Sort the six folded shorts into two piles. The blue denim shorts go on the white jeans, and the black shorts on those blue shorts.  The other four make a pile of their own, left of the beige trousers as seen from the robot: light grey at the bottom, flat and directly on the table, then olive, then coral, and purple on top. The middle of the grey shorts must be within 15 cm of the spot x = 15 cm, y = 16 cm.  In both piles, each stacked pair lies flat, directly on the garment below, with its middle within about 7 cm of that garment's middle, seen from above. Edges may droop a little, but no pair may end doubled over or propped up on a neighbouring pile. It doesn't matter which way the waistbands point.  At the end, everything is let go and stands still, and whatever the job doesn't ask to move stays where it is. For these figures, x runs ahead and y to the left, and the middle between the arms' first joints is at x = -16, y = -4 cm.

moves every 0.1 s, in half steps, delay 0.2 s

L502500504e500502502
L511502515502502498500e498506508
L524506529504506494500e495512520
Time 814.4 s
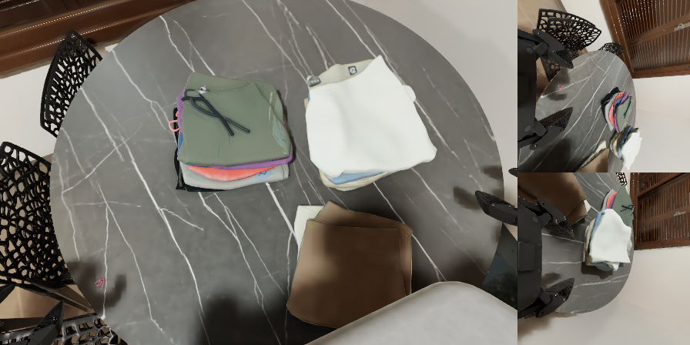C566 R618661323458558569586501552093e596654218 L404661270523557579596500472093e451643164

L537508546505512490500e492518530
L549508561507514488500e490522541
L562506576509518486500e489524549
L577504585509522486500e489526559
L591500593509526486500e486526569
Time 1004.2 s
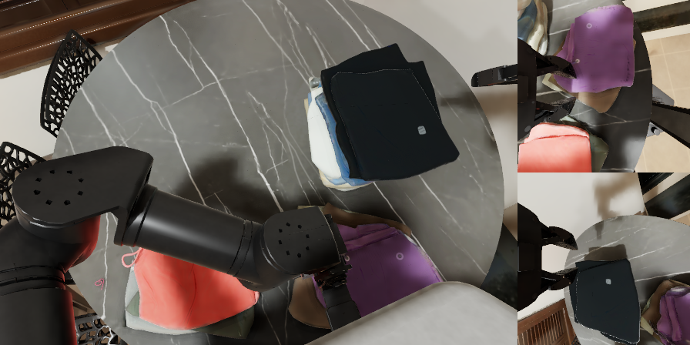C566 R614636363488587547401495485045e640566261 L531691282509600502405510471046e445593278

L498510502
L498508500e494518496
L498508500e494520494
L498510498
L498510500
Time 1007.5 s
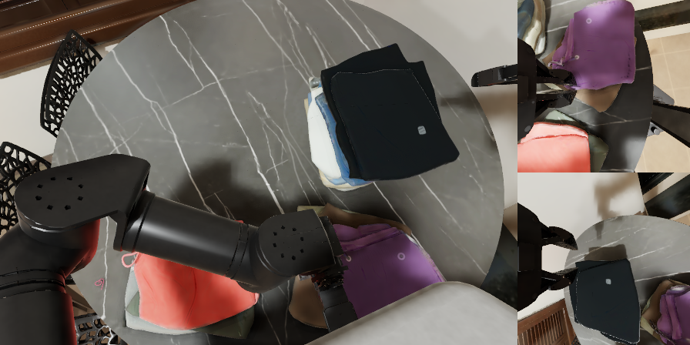C566 R614636363488587547401495485045e640566261 L530693281509600501405509471009e443596277

L442452529496508504492e445462487
L430436538498510502492e431452478
L420422539500512500492e424446469
L416412537500514500492e422444461
L414406531502516500492e424446456
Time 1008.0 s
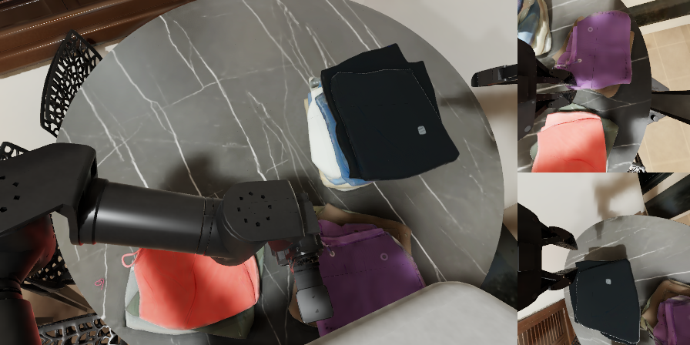C566 R614636363488587547401495485045e640566261 L520685285508600497402507479009e434590275

L418406527506516500492e431452452
L423412522506514498492e437458450
L435424514506514498492e449468453
L449442511506510500492e462476464
L470462506504506500492e477486477
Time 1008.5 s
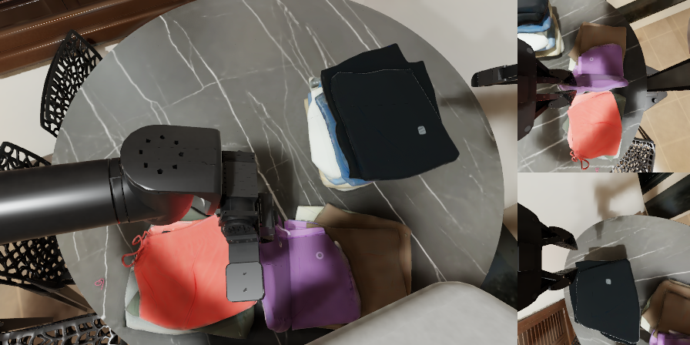C566 R614636363488587547401495485045e640566261 L498662290508600497400508496009e415577263

L488482503e491494489
L498494502
hold
hold
hold
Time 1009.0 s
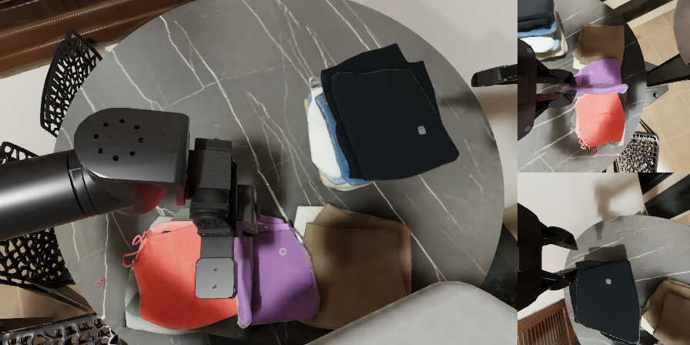C566 R614636363488587547401495485045e640566261 L493656291508600499400508500009e410574258

L491502512502500498492e494500494
L464518540510498497492e481498481
L418542571516496495492e466498462
L367564576516498495492e453500445
L318580557510498501492e448504431
L287590518500496504492e450508425
L277592471492496506492e454510423
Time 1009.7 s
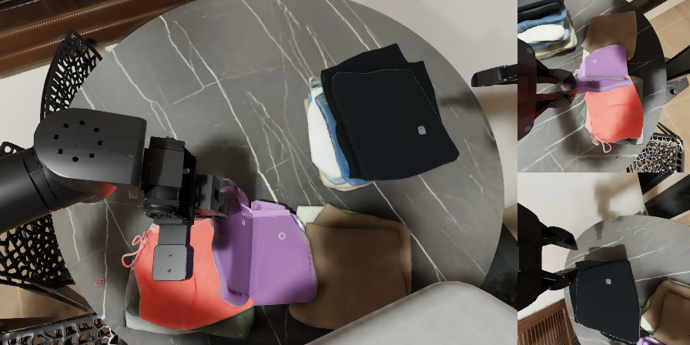C566 R614636363488587547401495485045e640566261 L475665304512599510401512503009e404574250

L292586430484496507492e462512428
L333568416480494507492e473512442
L398542436484494503492e484508465
L456518469494496502492e493504484
L488504491
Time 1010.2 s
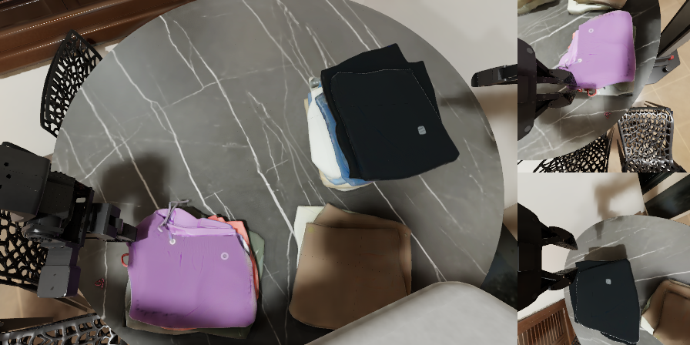C566 R614636363488587547401495485045e640566261 L431683295509600502400509501009e395577235

L496502498
L496502498
L496502498
L496502498
L498502498
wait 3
L500500500500500500520
L500498500500500500520
L500490500500500500535
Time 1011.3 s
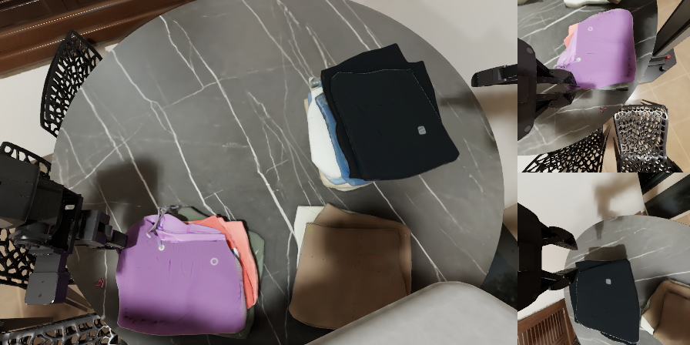C566 R614636363488587547401495485045e640566261 L426685292508600500400508499010e394577233

L502484500500500500525
L482446499500500498516
L464410496500500498506
L452390505
L452390505
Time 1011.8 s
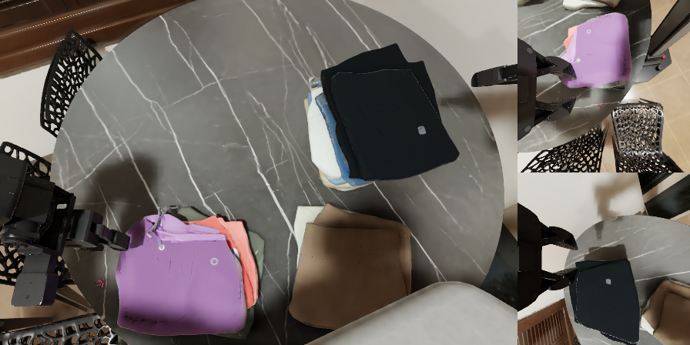C566 R614636363488587547401495485045e640566261 L423679290508600498400508500045e393576231

L469434508
L491476510
L502496502
L502498500
hold
